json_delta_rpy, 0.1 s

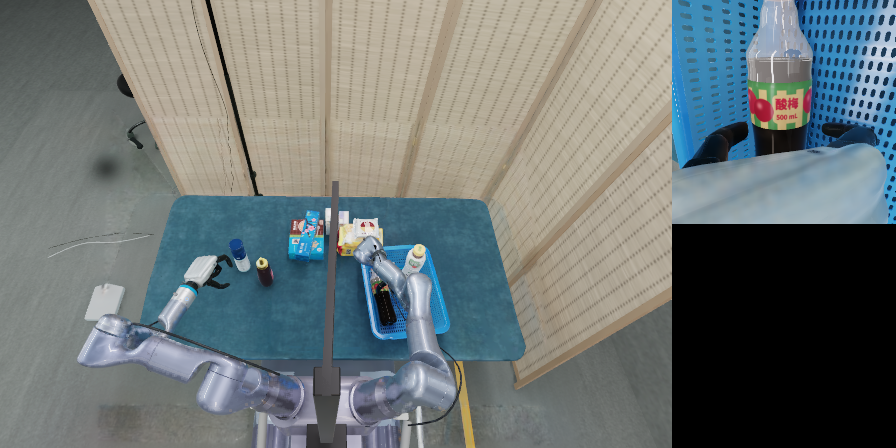R 404 -203 56, -9 45 -89, 18 -87 -45, 69, tips 7 84 130, 0 141 143, -14 79 95, -27 82 77, -43 80 68. L 375 340 217, 17 -71 -68, 96 -4 28, 52, tips 7 86 127, 24 129 143, 25 77 89, 38 77 75, 54 78 64. Camera -169 -5 1326, 57 0 -82, 3 -100 2

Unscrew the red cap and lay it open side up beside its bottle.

{"right": {"position": {"x": -0.3, "y": 1.6, "z": -4.6}, "grip": 0.71}, "left": {"grip": 0.47}}
